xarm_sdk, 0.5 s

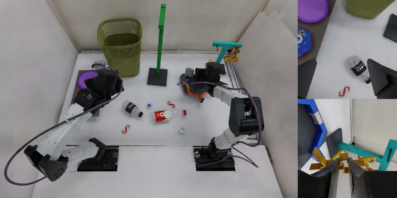R 464 -304 146, 86 6 -50, 50 -7 86, 17. L 271 236 263, 83 18 -53, 29 -95 12, 90. Camera -190 44 943, 50 -1 -87, -1 -100 0
right.set_servo_cartesian([463.9, -303.5, 146.4, 120.2, -5.1, 91.3])
right.set_gripper_position(165)
left.set_servo_cartesian([270.9, 236.1, 263.3, 167.2, -56.9, 27.6])
left.set_gripper_position(850)

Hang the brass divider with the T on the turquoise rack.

right.set_servo_cartesian([508.6, -329.7, 191.4, 92.1, -6.6, 90.1])
right.set_gripper_position(0)
left.set_servo_cartesian([271.0, 236.1, 263.5, 167.2, -57.0, 27.6])
